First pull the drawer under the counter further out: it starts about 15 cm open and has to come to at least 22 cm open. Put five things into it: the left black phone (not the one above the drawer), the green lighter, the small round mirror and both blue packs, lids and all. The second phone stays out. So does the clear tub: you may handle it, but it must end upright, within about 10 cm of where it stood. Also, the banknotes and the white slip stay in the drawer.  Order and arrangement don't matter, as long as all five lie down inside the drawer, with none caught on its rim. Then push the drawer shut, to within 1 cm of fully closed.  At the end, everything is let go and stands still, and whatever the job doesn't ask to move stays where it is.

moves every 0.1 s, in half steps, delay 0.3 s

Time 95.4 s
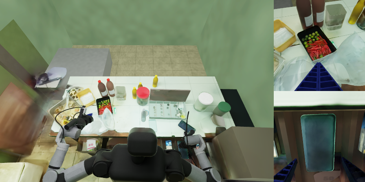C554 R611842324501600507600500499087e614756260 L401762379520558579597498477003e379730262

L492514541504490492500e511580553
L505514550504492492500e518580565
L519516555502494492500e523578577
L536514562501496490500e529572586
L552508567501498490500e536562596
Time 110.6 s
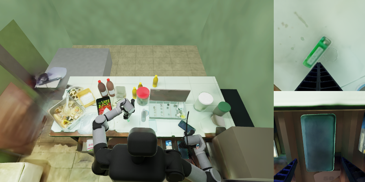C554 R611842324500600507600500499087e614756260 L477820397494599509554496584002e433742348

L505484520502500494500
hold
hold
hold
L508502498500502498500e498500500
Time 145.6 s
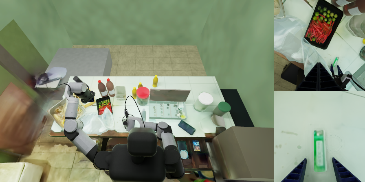C554 R474828390480583553594501534050e548759338 L403750402507597523572479566002e399703329

R502500502500500500473
R502500500500500500487
R502500500500500500487
R502500500500500500487
R502486500
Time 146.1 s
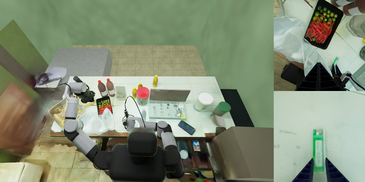C554 R474829391481583553594500534023e548757339 L403750402507597523572479566002e399703329

R502472500
R513460475496494498490
R527456450492490496490
R532454440492486496490
R530452438492486498490
R530454436492486498490
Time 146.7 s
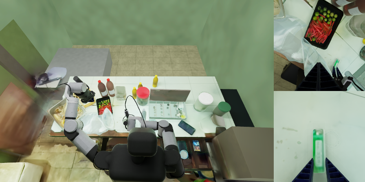C554 R477824387481584550593500536023e551755340 L403750402507597523572479566002e399703329

R530454438492486496490
R553448451496480498490e570466504
R576440465502474502490
R588440473504474502490
R584442465502474504490
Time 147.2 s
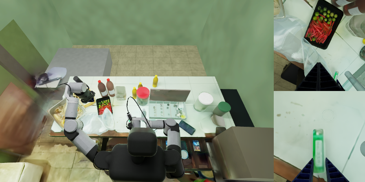C554 R486813371478589541588500547023e565750341 L403750402507597523572479566002e399703329

R584440467502474504490
R586440467502474504490
R586440469504474502490
R588442469504474502490
R551464483502486502490
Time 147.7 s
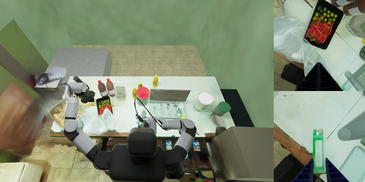C554 R509798363467588536574500567023e592739334 L403750402507597523572479566002e399703329

R516488497
R496498498
hold
hold
hold
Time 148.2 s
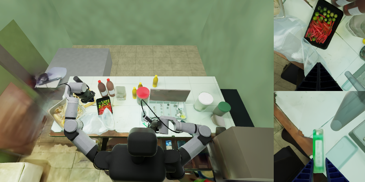C554 R522790359462587532565500576023e609729322 L403750402507597523572479566002e399703329

hold
R498500498e500502500
R492502496500498504490e500510498
R486504495498496506490e502520496
R480504493497494510490e500532494
R476504493497494512490e501542490
R471506492497496516490e501552486
R470506494497496518490e501560478
R472504496497498520490e500566470
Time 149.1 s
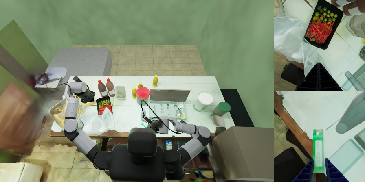C554 R518790357456585530562504579023e609734320 L403750402507597523572479566002e399703329

R476502501497500524490e500572460
R484502505500504526490e501576448
R495504512500508526490e498576438
R507506518499512524490e494574430
R526510524499518522490e491572418
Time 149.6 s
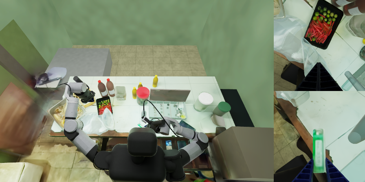C554 R511791356441576527557517580023e608749313 L403750402507597523572479566002e399703329

R544516527501524520490e488566405
R564524528501530518490e486558395
R584534523499532514490e481550387
R605546518498536508490e477538381
R625556506498540502490e473526377
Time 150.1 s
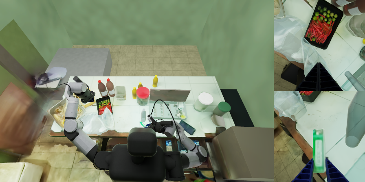C554 R516793361431562536563528573023e606767293 L403750402507597523572479566002e399703329

R640564491496542496490e468514376
R651568473493542490490e465502378
R659570452493540486490e461490380
R662568432491538483490e457478386
R659564416487538479490e456470397
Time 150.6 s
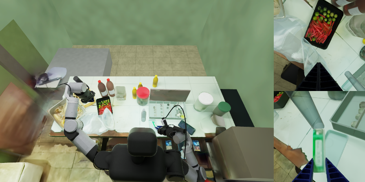C554 R545805363444560557582530549023e599775264 L403750402507597523572479566002e399703329

R652556405487534477490e456464406
R642546395485530477490e457460416
R630536390485526479490e458460428
R612524393485522479490e460460440
R592516402485520481490e465464450
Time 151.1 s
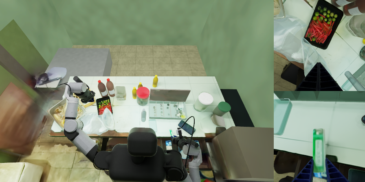C554 R584821344475573564597517518023e589769238 L403750402507597523572479566002e399703329

R573508419487514483490e472470464
R550504441491510489490e480476473
R530502462496506492490e487484485
R513502483e494494492
R504500496
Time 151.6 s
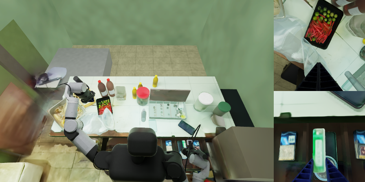C554 R608825320498582557600502501023e581761225 L403750402507597523572479566002e399703329

hold
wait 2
R502510506
R501520512
R497526516
R499528516
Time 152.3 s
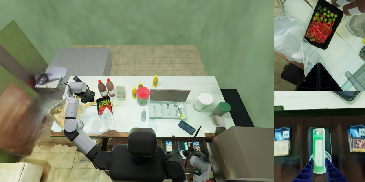C554 R611826317501583556600500499023e579759223 L403750402507597523572479566002e399703329

R499528516
R499524512
R497522512
R499526514
R499528516
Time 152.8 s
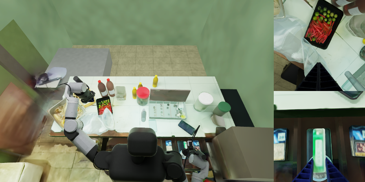C554 R611832321501583556600500499023e580763226 L403750402507597523572479566002e399703329

R499528516
R497526516
R497522512
R499524510
R499528510
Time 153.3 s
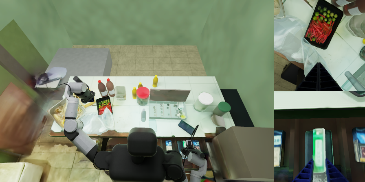C554 R611838324501583556600500499023e580767230 L403750402507597523572479566002e399703329

R497530510
R496522506
R498524504
R500528502
R498532502
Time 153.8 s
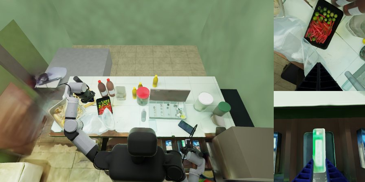C554 R611844327501583556600500499023e580771233 L403750402507597523572479566002e399703329

R498532502
R496532502
R498532502
R498524502
R498516502
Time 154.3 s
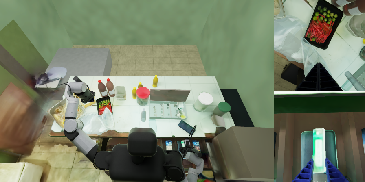C554 R611850328501583556600500499023e580773235 L403750402507597523572479566002e399703329

R498514500
R498510500500500502514
R496504500500500502512
R498500500500498500509
hold
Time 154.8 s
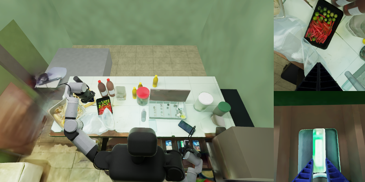C554 R611855328501583556600500499024e579774237 L403750402507597523572479566002e399703329

hold
hold
R498474498
R498448496
R502434496
R502432496
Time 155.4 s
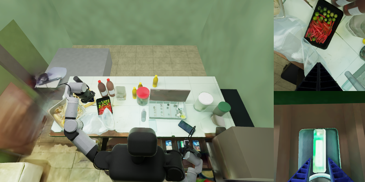C554 R611854328500583556600500499034e579774236 L403750402507597523572479566002e399703329

R501432456492500498500
R503432418484500499500
R504434398480500499500e506422441
R504434400480500499500
R502434398480500497496
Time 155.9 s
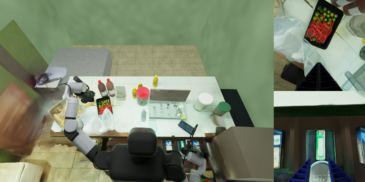C554 R610838322500585553600501499034e581766230 L403750402507597523572479566002e399703329

R504432400480500497500
R504460440488500499500
R505488480
hold
hold
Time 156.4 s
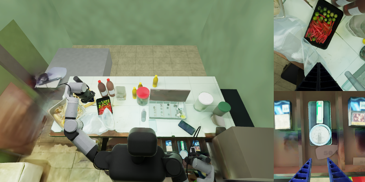C554 R610823298500592538600501499031e580748217 L403750402507597523572479566002e399703329

R506526468492500498500e492496494
R511586389478502499500e471484484
R501630316464502502500e455476477
R485608325466502504500e461478480
R485550411482502503500e481488491
R497512478
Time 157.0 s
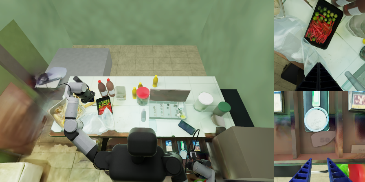C554 R612832283501596529600499500031e577745215 L403750402507597523572479566002e399703329

hold
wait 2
R500512500
R500524500
R500530502
R500526500
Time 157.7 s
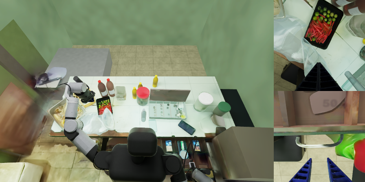C554 R611843266500598517600500499031e572742213 L403750402507597523572479566002e399703329

R499524510
R499522516
R499516518
R501508518502500500500
R500502528
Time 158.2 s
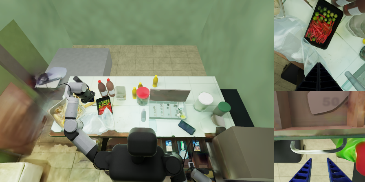C554 R611849268500598517600500499031e573747215 L403750402507597523572479566002e399703329

R500500538506500500500
R500498540506498500500
R500498540
R500498540504498500500
R500498540
